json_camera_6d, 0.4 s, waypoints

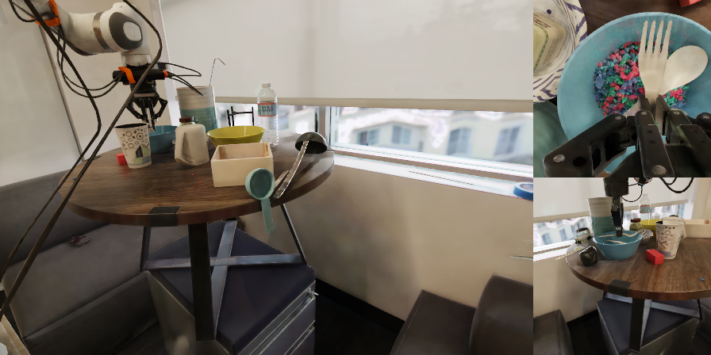R -381 -167 898, 5 93 36, -96 15 -24, 11. Camera 231, -5 -93 -36
{"arm": {"position": [-0.381, -0.167, 0.898], "rotation": [0.273, 0.337, -0.901, -0.961, 0.146, -0.237], "gripper": 0.011}}

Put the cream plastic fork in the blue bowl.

{"arm": {"position": [-0.378, -0.153, 0.905], "rotation": [0.300, 0.333, -0.894, -0.953, 0.155, -0.262], "gripper": 0.000}}
